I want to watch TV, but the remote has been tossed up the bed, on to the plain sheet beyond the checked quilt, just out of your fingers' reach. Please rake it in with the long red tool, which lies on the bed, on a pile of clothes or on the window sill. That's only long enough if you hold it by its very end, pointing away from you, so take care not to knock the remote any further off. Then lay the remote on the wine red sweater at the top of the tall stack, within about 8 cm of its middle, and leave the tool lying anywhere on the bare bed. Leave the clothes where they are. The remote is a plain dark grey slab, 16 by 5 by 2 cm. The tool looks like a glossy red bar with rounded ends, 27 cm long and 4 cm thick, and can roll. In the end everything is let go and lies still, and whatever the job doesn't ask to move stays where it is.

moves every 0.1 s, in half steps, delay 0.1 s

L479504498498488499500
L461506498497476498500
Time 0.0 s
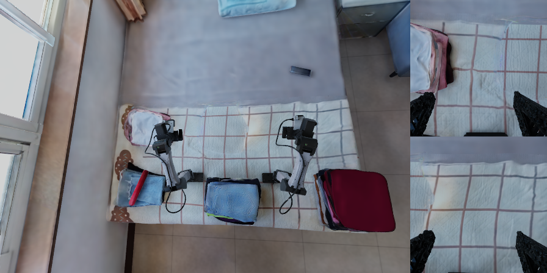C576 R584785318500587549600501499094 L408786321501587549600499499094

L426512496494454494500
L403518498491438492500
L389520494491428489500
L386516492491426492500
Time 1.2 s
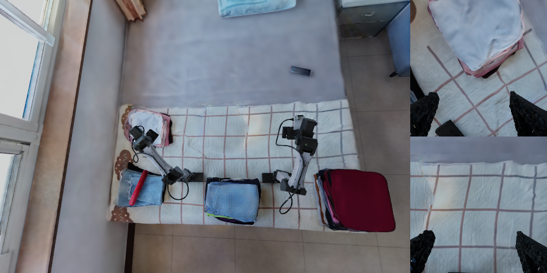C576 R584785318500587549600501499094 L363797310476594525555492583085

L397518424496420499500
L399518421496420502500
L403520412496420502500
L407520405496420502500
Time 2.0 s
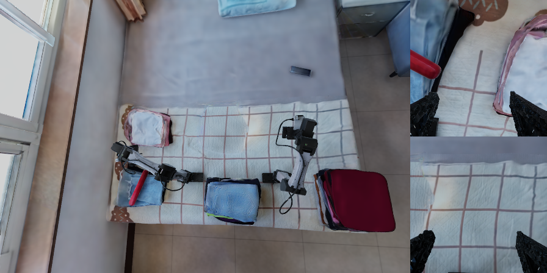C576 R584785318500587549600501499094 L334807283472596498479495598085

L436528376492420504500
L442528373491420506500
L451528367489420505500
L458530364489420505500
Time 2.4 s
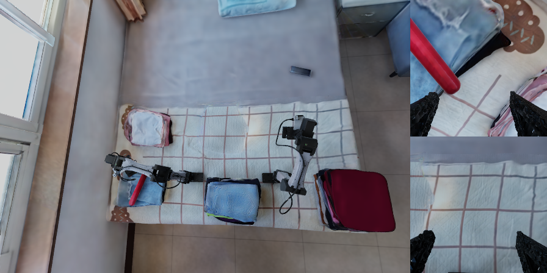C576 R584785318500587549600501499094 L325813264476596486443498582085

L468528371488426504500
L472526379488432504500
L477518404489446505500
L481512420489456505500
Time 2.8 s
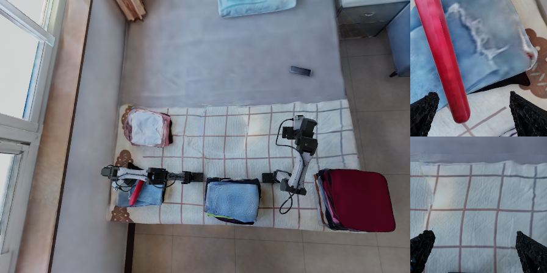C576 R584785318500587549600501499094 L320820243484596475416500554085

L488504449491470503500
L492498468491482503500
L496494481492488502500
L498494484491492499500
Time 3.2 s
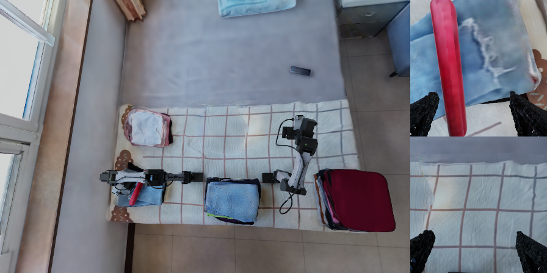C576 R584785318500587549600501499094 L319821238485595473411499545085

L498494484491494499500
L501496484491494499500
L503498488492496497500
L504500491495496497500
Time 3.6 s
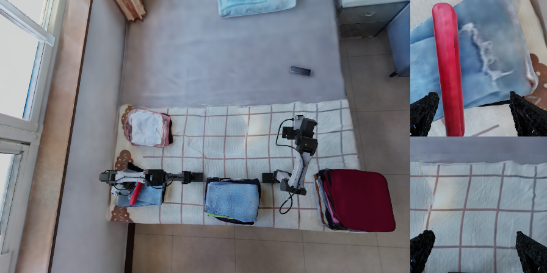C576 R584785318500587549600501499094 L318820237484594471410499543085

L503500495
L507502497
L508500498
L507500500
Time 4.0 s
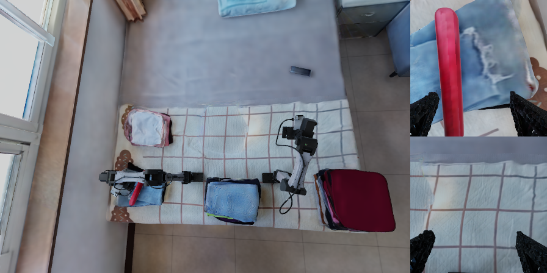C576 R584785318500587549600501499094 L317820236485594469409499542085

L506500502
hold
hold
hold
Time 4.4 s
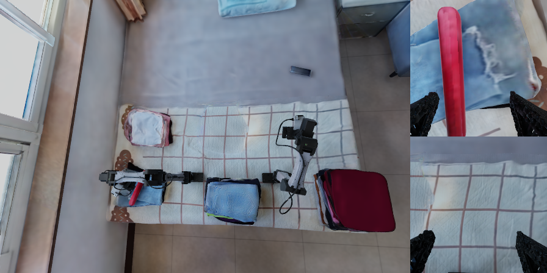C576 R584785318500587549600501499094 L318820236486594469409501542085

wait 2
L516520487502498501500
L535540473502496501500
L537544469
L528532468502496511495
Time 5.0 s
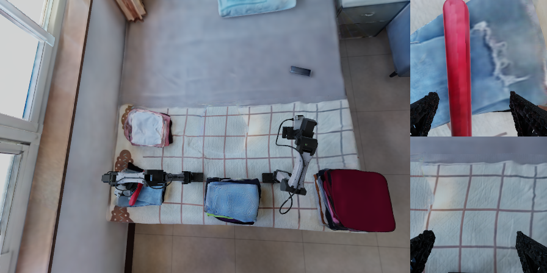C576 R584785318500587549600501499094 L325828233495595469408508539085

L513518473502500518495
L505510482502502518500
L496514485502504516500
L485518490502506516500
